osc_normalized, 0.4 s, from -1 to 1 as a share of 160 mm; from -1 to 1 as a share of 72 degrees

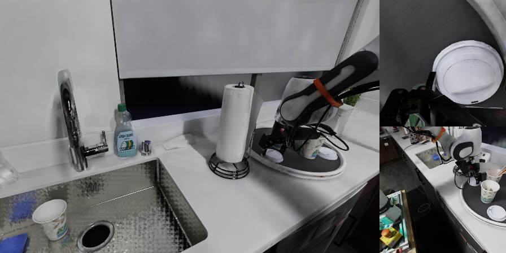R 633 -60 34, 13 -1 -99, 18 98 1, 88. Camera 143 553 461, 83 -36 -42, -37 -93 5

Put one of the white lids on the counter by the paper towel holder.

[-0.002, 0.002, 0.003, -0.002, -0.004, 0.002, -0.50]
